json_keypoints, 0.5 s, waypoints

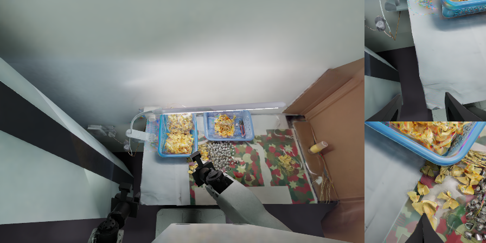R 344 -11 111, 41 26 -87, 53 -85 -1, 0. L 230 275 152, 63 -11 -77, -16 -99 0, 49. Base. Head 0 63. Camera 160 61 979, 45 0 -89, 1 -100 0
{"right": {"points": [294.3, -42.7, 215.4, 338.4, -2.6, 110.8, 348.9, -19.6, 110.6]}, "left": {"points": [153.8, 287.4, 244.3, 224.1, 240.8, 152.2, 235.5, 308.8, 152.3]}, "base": [0.0, 0.0, 0.000], "head": [0.000, 1.101]}

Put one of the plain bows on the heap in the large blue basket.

{"right": {"points": [385.5, 12.4, 216.3, 425.6, 57.1, 111.9, 437.9, 41.3, 111.8]}, "left": {"points": [153.8, 287.5, 243.9, 224.1, 240.6, 151.9, 235.5, 309.1, 152.0]}}
